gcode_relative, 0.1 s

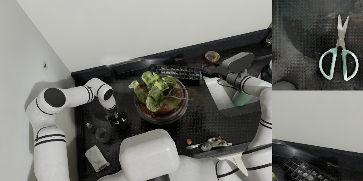R 431 -326 246, 79 21 -57, 27 -96 2, 62. L 349 130 55, -2 0 -100, 30 -96 -1, 52. Camera 1 1 960, 49 1 -87, -18 -98 -11

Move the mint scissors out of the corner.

T2 G91 G1 X0.1 Y-0.8 Z-1.7 A0.0 B0.0 C0.0 S51.7
